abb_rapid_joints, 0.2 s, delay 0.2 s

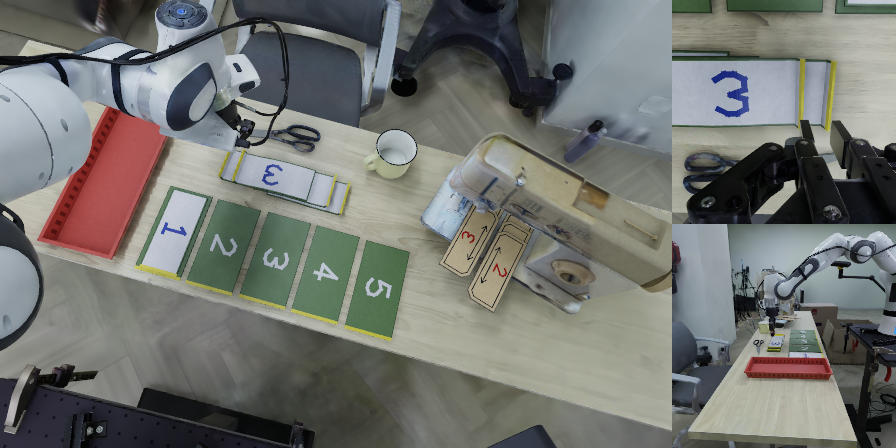R joints 20 54 -23 -82 24 131 -8, 719 29 111, -1 -1 -100, 4 100 -1, 22. Camera 302 -248 910, 34 1 -94, 21 -98 6
MoveAbsJ [20.4,53.5,-23.1,-81.9,24.0,131.0,-7.7], vmax, fine, tool0;
g_MoveTo 21.9;

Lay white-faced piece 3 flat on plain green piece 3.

MoveAbsJ [18.8,56.9,-21.4,-82.2,25.3,135.1,-9.5], vmax, fine, tool0;
g_MoveTo 22.6;
